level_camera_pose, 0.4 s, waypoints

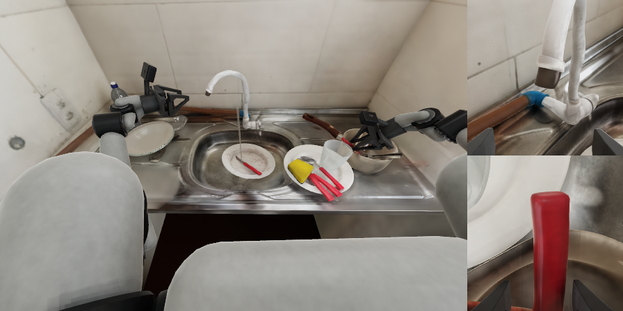R 433 433 474, -51 82 24, 18 -17 97, 32. L -175 288 561, 76 11 64, 64 -1 -77, 50. Base. Camera 523, 0 72 70, 100 1 0
R608608369449582524518483597032 L456572390576511564564499423050 B500500500

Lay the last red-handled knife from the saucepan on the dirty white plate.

R607610369448582524518483597033 L456572390576511564564499423049
